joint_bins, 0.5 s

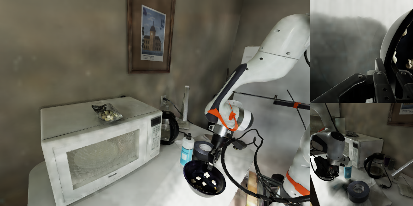R joints -15 -5 -3 -168 49 152 -58, 283 -51 88, 4 37 -93, 10 92 37, 10. Camera 190 538 573, 59 -75 -30, -77 -64 5

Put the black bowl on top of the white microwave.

110 36 130 124 50 53 208 0
